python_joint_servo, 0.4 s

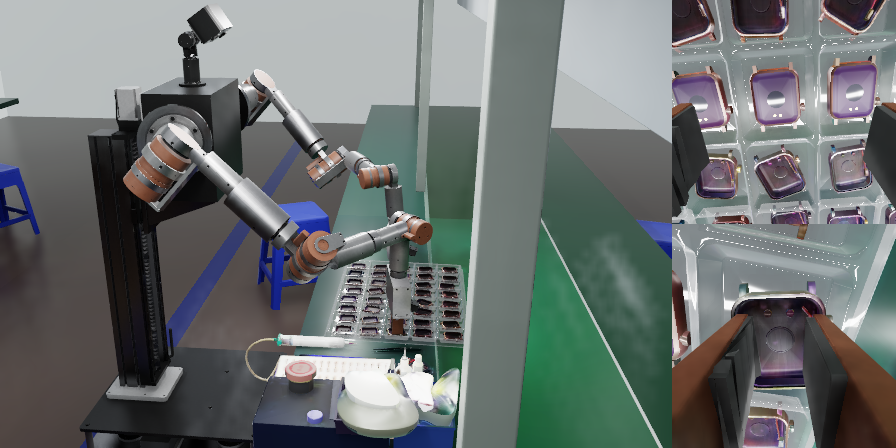R joints -42 73 47 -65 42 95 32, 513 -212 27, 0 1 -100, 14 -99 -1, 19. L joints -138 -104 148 -57 -29 88 -63, 515 24 79, 11 -5 -99, -9 -100 4, 66. Camera 517 -1776 874, -10 93 -34, 99 10 0
right.servo_j([-0.727, 1.276, 0.827, -1.138, 0.733, 1.660, 0.558])
right.gripper.move(0.019)
left.servo_j([-2.404, -1.810, 2.589, -1.000, -0.512, 1.544, -1.102])
left.gripper.move(0.066)

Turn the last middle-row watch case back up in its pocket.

right.servo_j([-0.850, 1.173, 1.044, -1.309, 1.045, 1.539, 0.552])
right.gripper.move(0.030)
left.servo_j([-2.304, -1.631, 2.594, -1.383, -0.507, 1.416, -0.669])
